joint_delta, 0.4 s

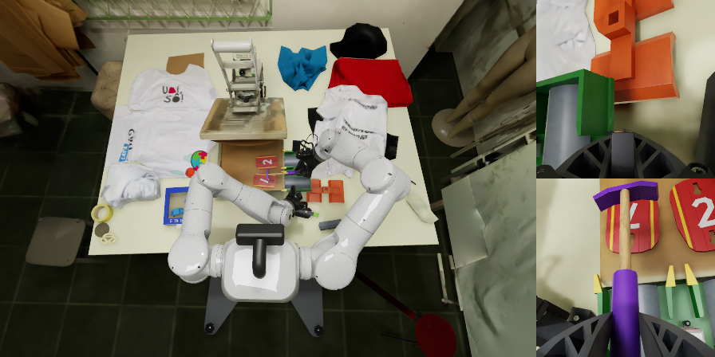R joints 29 -58 -68 -87 81 0 53, 399 -146 202, -19 51 -84, 97 -3 -24, 19. L joints 13 -87 34 -106 -75 40 48, 316 -162 94, 52 -43 -74, -82 -1 -57, 10. Camera -15 -31 1343, 32 2 -95, 2 -100 -1

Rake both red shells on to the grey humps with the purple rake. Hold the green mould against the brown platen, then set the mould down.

R476465522509513516485481 L501500500502496502498490
